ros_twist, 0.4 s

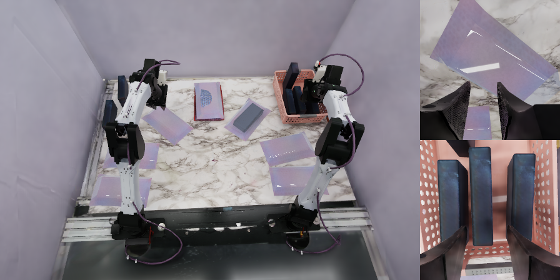R 531 -452 124, 71 -3 -71, -6 -100 -2, 52. L 509 236 118, 42 -7 -91, -14 -99 1, 33. Camera -148 45 959, 49 -3 -87, -4 -100 1

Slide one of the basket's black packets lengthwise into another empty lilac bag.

right_twist: {linear: {x: -0.005, y: 0.001, z: -0.001}, angular: {x: 0.01, y: -0.01, z: 0.00}}
right_gripper: {position: 0.052}
left_twist: {linear: {x: 0.000, y: 0.000, z: 0.000}, angular: {x: 0.00, y: 0.00, z: 0.00}}
left_gripper: {position: 0.033}
